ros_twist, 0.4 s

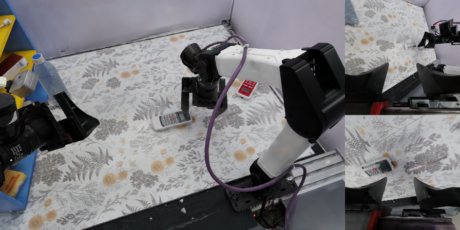R 271 -224 62, 25 -7 -97, -33 -94 -1, 84. L 217 116 232, 69 -53 -48, -29 -82 49, 84. Camera -137 3 702, 55 -17 -82, -31 -95 0

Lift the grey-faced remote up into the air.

right_twist: {linear: {x: 0.011, y: 0.038, z: 0.002}, angular: {x: 0.01, y: -0.03, z: 0.70}}
right_gripper: {position: 0.084}
left_twist: {linear: {x: 0.000, y: 0.000, z: 0.000}, angular: {x: 0.00, y: 0.00, z: 0.00}}
left_gripper: {position: 0.084}
